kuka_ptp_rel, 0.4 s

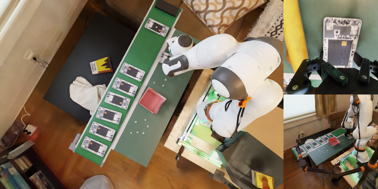R joints -15 20 -7 -151 19 171 -48, 377 -180 293, 1 0 -100, -14 99 0, 80. Camera 374 217 1407, 5 -8 -100, -85 -52 0

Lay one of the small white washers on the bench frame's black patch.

PTP_REL {A1 1.17, A2 -0.95, A3 -0.80, A4 0.15, A5 -0.57, A6 -1.23, A7 0.99}
GRIP(89.0)
